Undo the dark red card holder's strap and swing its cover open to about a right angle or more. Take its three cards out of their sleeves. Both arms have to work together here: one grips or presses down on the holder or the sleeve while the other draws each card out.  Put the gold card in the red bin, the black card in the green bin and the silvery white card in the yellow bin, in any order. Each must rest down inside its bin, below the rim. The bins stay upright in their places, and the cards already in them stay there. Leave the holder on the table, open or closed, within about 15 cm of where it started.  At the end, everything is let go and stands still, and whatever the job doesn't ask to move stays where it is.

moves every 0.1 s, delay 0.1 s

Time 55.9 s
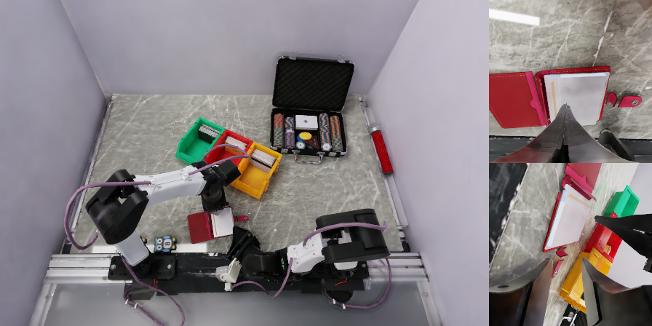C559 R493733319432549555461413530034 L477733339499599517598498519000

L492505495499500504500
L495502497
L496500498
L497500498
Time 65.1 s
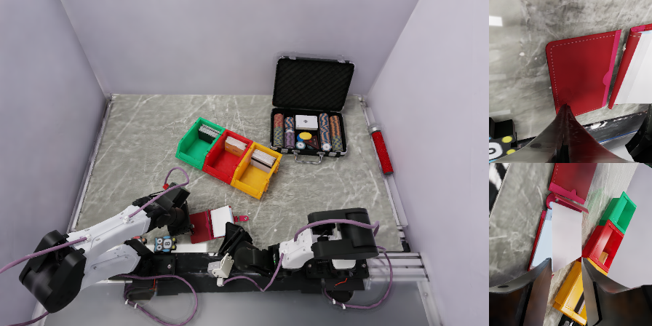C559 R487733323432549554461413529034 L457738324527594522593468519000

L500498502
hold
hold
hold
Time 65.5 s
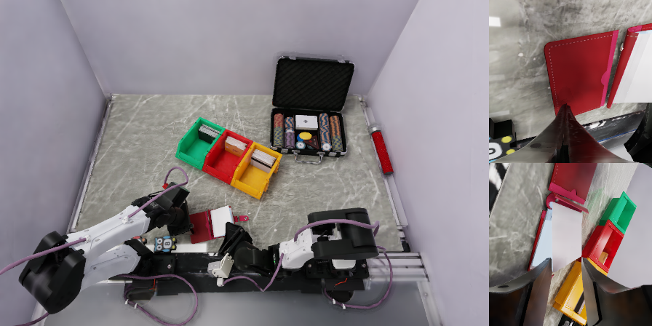C559 R487733323432549554461413529034 L457737324528593522593468519000

hold
R500495501 L501500501
R500490501 L502502502
R494485500 L502503502
R489480500 L502504502
R482479498 L501505501
R480482497 L499506500
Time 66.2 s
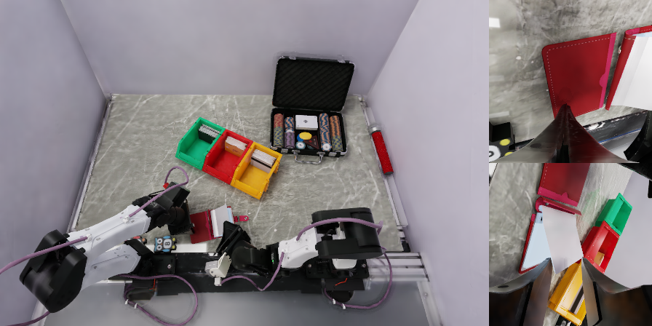C559 R484730323431549554461413529034 L458738325529593523593467519000

R480488495 L499506499
R480493495 L498506498
R480499495500501497500 L498506497
R480505493500500496500 L497506496
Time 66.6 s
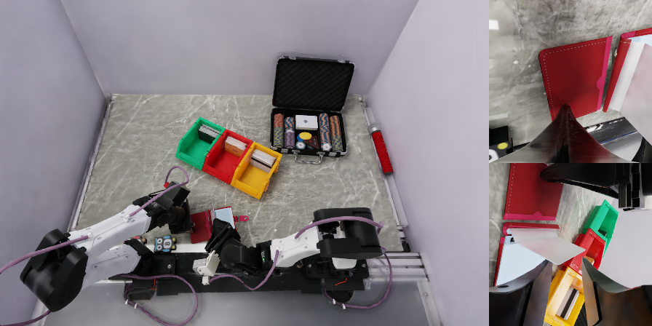C559 R477724323430546555464411530034 L458738326529593523592466518000

R480508491500500496500 L497506496
R480509491500499497500 L497506496
R495508496502492497500 L497505496
R511507501503485498500 L498503498
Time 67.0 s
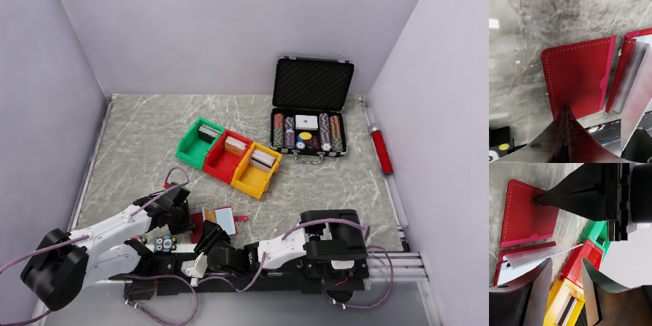C559 R469726322431548555463412530034 L458739325529593523593467519000

R522505505504478499500
R523501507505473501500
R512491507505470505500
R504488502506467507500
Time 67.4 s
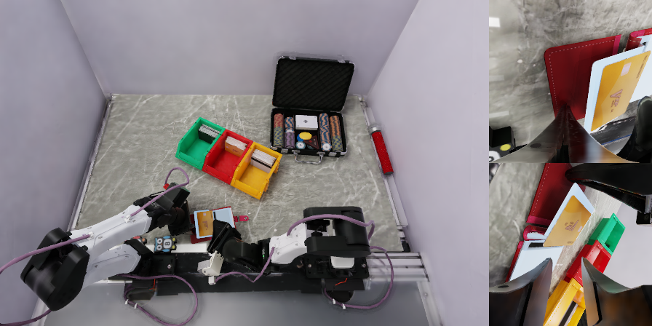C559 R478732325428551546454414523034 L458739325528593522593467519000

R500490498506467507500
R498492495506468506500
R496493491506471506500
R495495489505475505500
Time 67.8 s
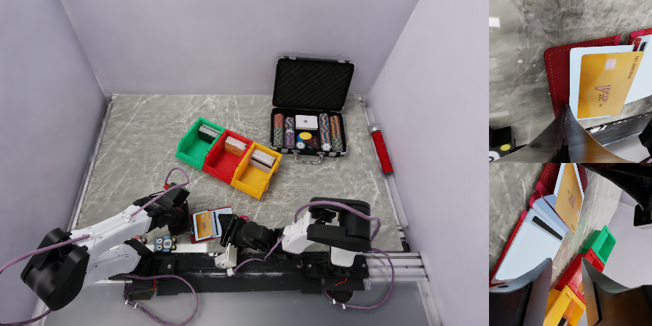C559 R481732329418548531453413511034 L458739325529593522593467519000

R497500488505477504500
R500504489504479502500
R502506491504481502500
R502505491503482502500
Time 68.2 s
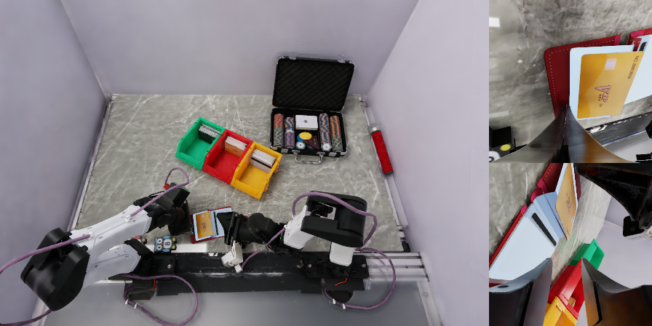C559 R481732330413545520454411501034 L458739325529593522593467519000

R501503489503485502500
R501500487502488501500
R501498486502490501500
R502499488501492501500
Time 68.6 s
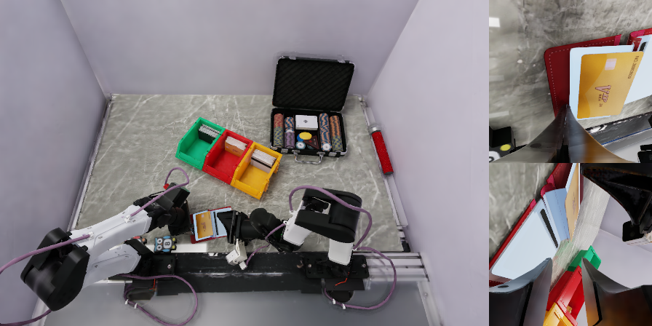C559 R481733331411544514455411496034 L458739325529593522593467519000

R503500489501493501500
R503500490500494501500
R502500491500495500500
R501499495500497500500
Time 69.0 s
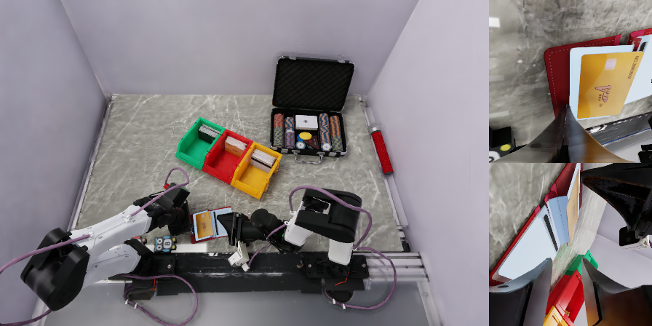C559 R481734329411544510455411494034 L458739325529593522593467519000

R500498498
hold
hold
R500498501
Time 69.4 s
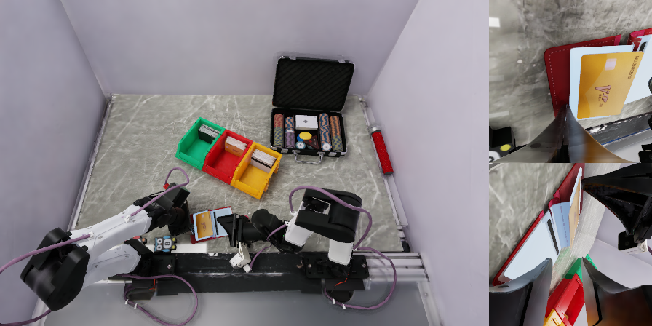C559 R481734327411544507455411493034 L458739325529593522593467519000

R500498501
hold
hold
hold
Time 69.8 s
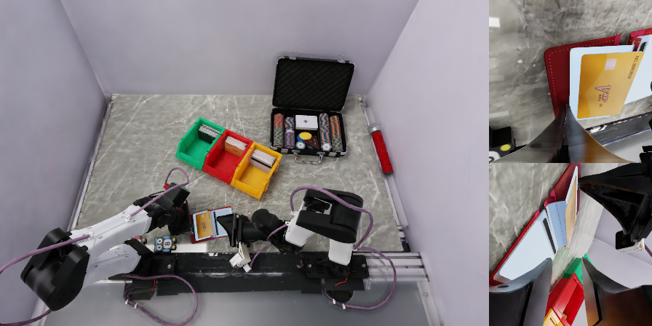C559 R481733327410543507456410492034 L458739325529593522593467519000

R501502501
R501502501
R501502501
R501502500
hold
R501502501
R501502501
R501502501
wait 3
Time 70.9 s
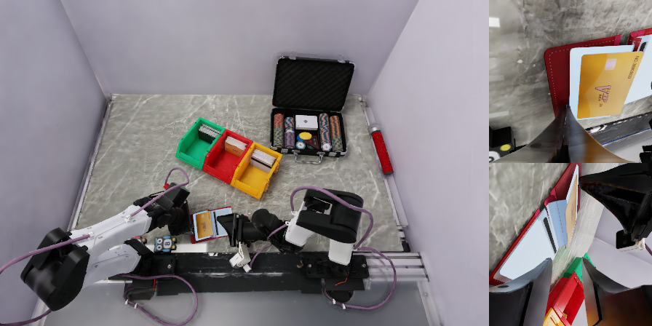C559 R481733328410543508456411492034 L458739325529593522593467519000

R494504497500500500482 L500502500
R488506495500500500482 L500503500
R488506496500500500486 L500503500
R483504495 L500503500
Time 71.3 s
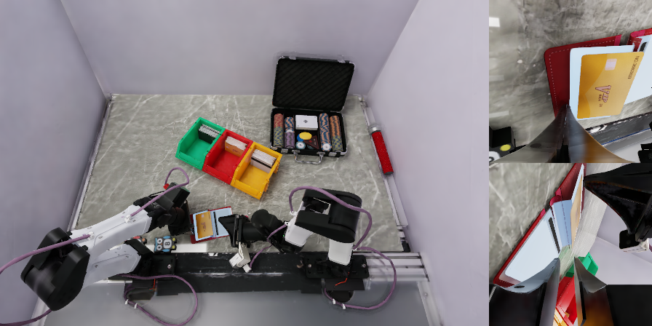C559 R481735327411545509454411493017 L458739325529593522593467519000

R481498497500500503500 L501502500
R480497497500500504500 L501502500
R482497496500499504500 L501502500
R483497497500499504500 L501502500
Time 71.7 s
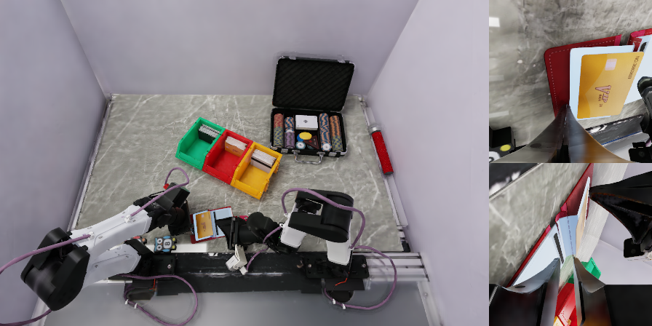C559 R479737327412547508453412493017 L458739325529593522593467519000

R482497498501499504500 L501502500
R483496498501499504500 L501502500
R484497498500499504500 L501502500
R485498499500500503500 L501502500
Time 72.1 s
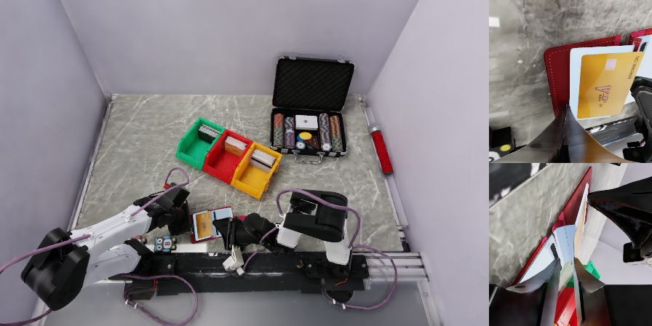C559 R476738326412546508453412493017 L458739325529593522593467519000

R487497499500500503500 L501502500
R488497499 L501502500
R491497498
R491497498
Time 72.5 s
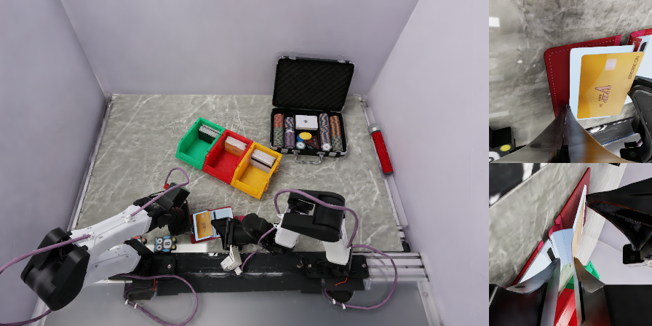C559 R475738327411546509454412493017 L458739325529593522593467519000

R491497498
R491497498
R492497498
R494496499
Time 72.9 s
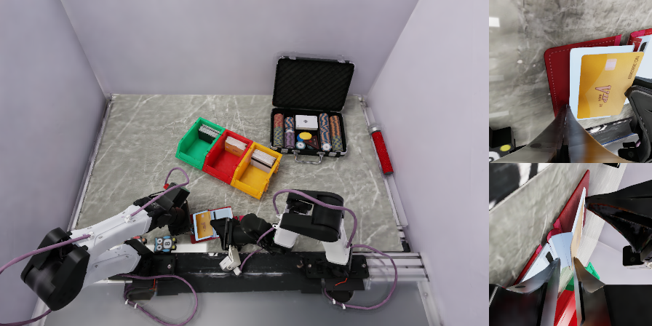C559 R474738326411545509454412493017 L458739325529593522593467519000

R497496499
R498497500
hold
hold
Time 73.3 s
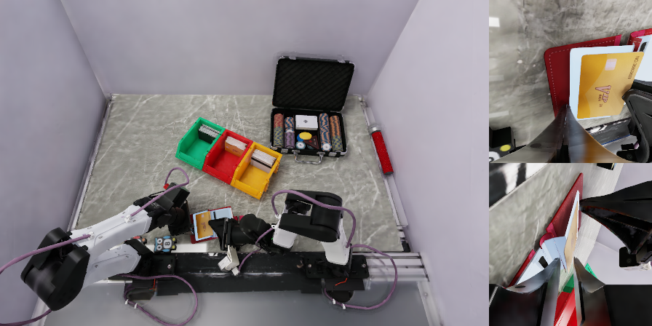C559 R473737326411544508456411493017 L458739325529593522593467519000

hold
hold
hold
R500501500
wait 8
R500501500500500500484
R500500500500499500484
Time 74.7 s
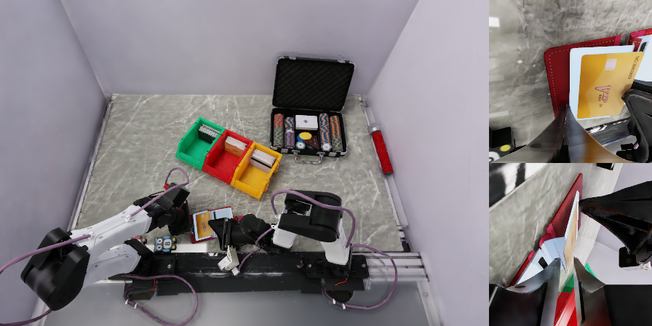C559 R473737326410544509456411493013 L458739325529593522593467519000

R500500500500500500491
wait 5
R501500500
R502500500
R505499501
R508498501
R509498502
R509498502
R509498501
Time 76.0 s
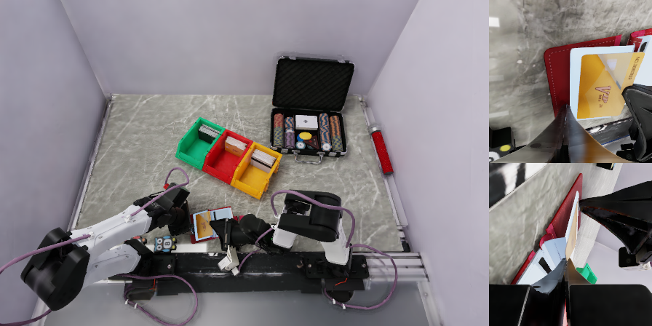C559 R473737326410543509456411493001 L458739325529593522593467519000

R508498500
R507498500
R507499500
R507499500
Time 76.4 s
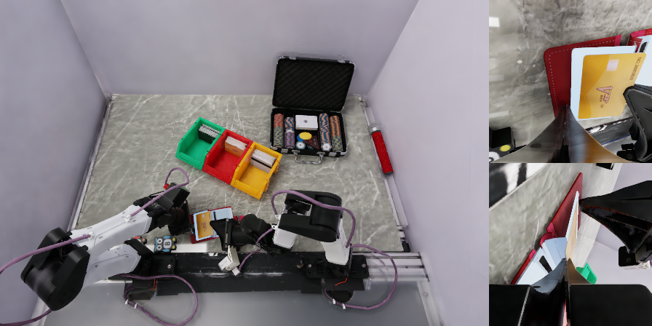C559 R473737326410543509456410493001 L458739325529593522593467519000

R506499500
R504499500
hold
hold
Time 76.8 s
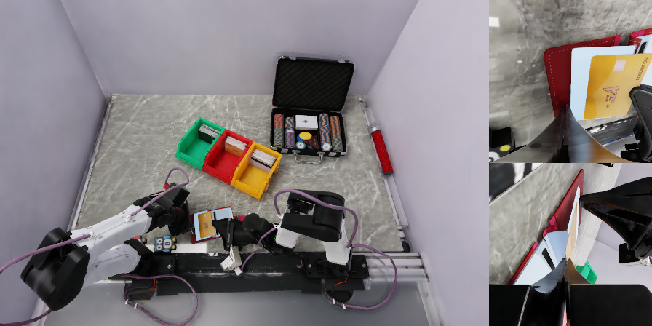C559 R475737326410543508456410493001 L458739325529593522592467519000

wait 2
R507498501
R515496503
R523495504
R525494504
R523492506
